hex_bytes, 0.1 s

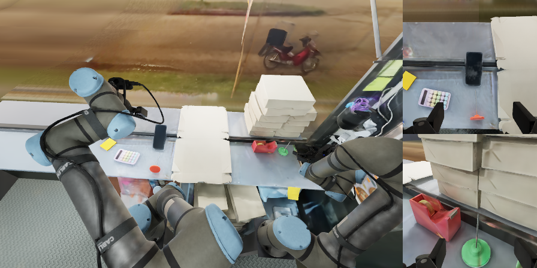R 599 836 552, -48 40 78, 85 1 52, 87. L -296 511 507, 1 87 49, 100 1 -4, 88. Camera 948, 0 78 62, 100 0 0

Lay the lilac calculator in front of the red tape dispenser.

87C80979A7E17B881500F800800800800800800000
